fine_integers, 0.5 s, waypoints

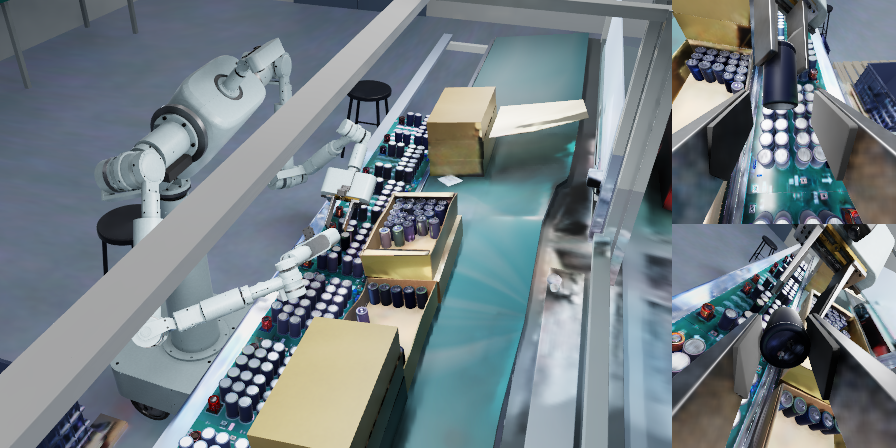R 382 -66 259, 0 93 -37, 76 24 60, 34. L 382 7 261, 0 -84 -54, -100 0 0, 47. Camera 928 -1468 1339, -29 77 -56, 94 35 0
38190,-6616,25884,-9541,-20568,-13943,3418,38247,703,26107,16178,-16185,8831,4682

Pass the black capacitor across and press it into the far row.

37831,-5529,25226,-8072,-17304,-16685,2397,38120,-497,25143,14353,-14351,10453,4746
